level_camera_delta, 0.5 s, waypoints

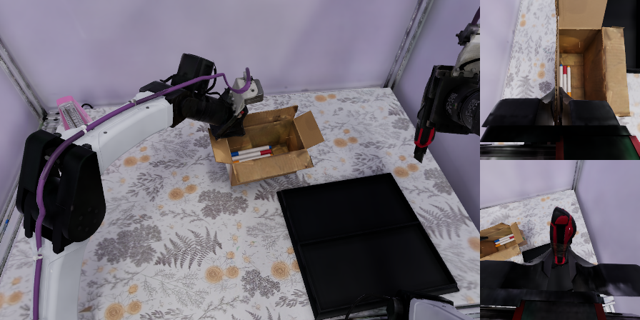R 344 406 441, 14 50 86, 99 -1 -15, 35. L -3 564 560, 76 58 31, 25 18 -95, 3. Camera 718, -1 77 64, 100 1 0

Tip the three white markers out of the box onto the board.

R500500500500501500465 L563467496525500503497
